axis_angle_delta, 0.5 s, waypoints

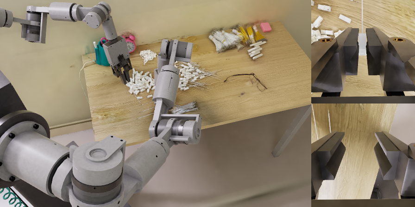R 509 -118 127, 1 0 -100, -31 -95 0, 33. L 488 109 130, 0 -27 -96, -100 6 -2, 7. Camera -33 -652 1188, 40 43 -81, 73 -68 0

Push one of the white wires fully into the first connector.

right position: -0.4 0.0 -0.4; rotation: -0.33 0.64 0.69 0.5; gripper: 3.4
left position: 0.2 6.7 -3.3; rotation: -0.45 0.26 -0.86 11.1; gripper: 0.0
